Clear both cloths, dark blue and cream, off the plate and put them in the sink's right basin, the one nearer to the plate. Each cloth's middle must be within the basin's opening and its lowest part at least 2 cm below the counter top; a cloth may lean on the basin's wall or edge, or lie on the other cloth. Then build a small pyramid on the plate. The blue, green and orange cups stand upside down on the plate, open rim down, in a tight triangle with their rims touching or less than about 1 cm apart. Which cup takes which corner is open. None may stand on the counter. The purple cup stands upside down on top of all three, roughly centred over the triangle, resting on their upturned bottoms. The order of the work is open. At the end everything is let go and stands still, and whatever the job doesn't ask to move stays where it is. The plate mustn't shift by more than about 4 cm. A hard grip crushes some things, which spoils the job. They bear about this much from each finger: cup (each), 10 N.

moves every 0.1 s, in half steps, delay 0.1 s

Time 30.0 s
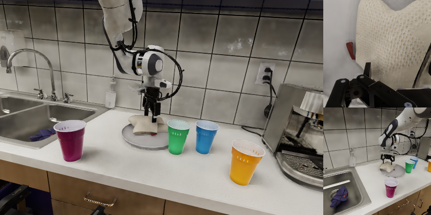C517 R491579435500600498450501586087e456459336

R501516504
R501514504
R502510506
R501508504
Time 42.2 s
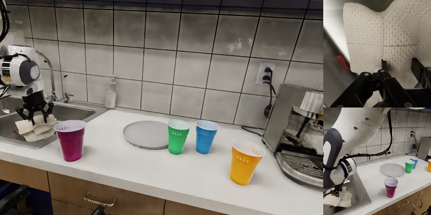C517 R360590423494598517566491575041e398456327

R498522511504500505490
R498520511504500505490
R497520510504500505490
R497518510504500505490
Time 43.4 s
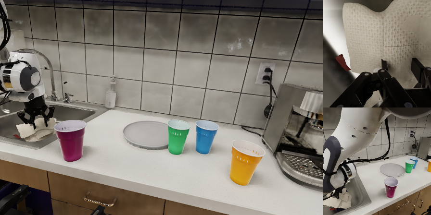C517 R360595425493598518565490575041e397460328

Re496502498
hold
hold
hold
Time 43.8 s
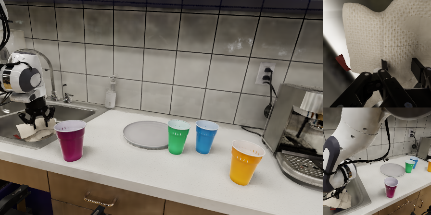C517 R360596425491598519566492575041e397460329

hold
R500500500502500499540
R500500500502500499540
R502500499502500499540
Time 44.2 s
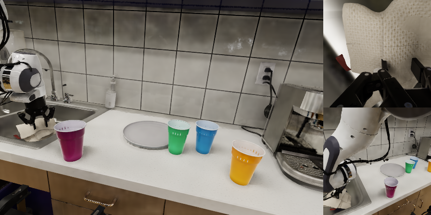C517 R360596425491598519566492575045e396461328

R503500500500502497537
R504498502500502497528
R504494502500502500519
R501494502500502500511
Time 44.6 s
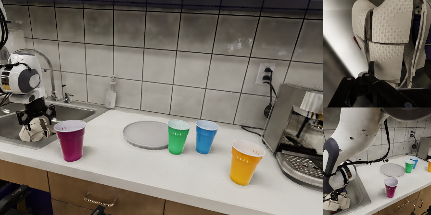C517 R360596425492598519565491575081e396461328

R501494502
R500494500
R499496498
R499496498
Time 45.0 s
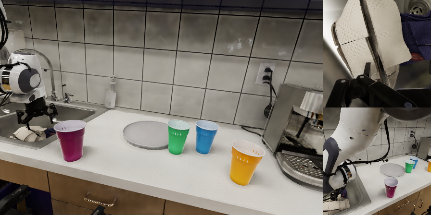C517 R360596425492598519565491575087e396461328

R500498497
R500498497
R499498496
R499498496
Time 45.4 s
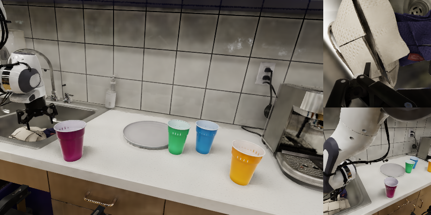C517 R360596425492598519566491575087e396461328

R500498497
R500498497
R530472493501500494500
R560446490502500489500
R587438483499502476500
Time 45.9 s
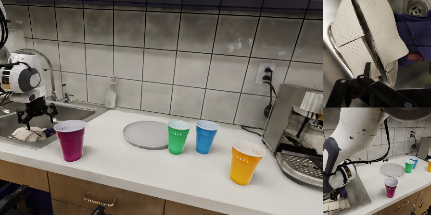C517 R361595426493598520566490574087e395460327

R601438472494502465500
R583454468491502467500
R579464466488502474500
R585472467486502478500e494474475
